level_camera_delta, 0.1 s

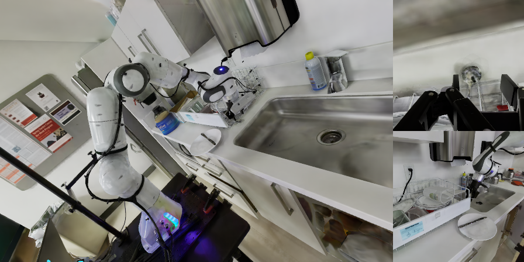R -65 543 993, -14 92 36, -92 1 -39, 56. Camera 615, -28 43 86, 84 55 0

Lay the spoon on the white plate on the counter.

R500505512503498504501
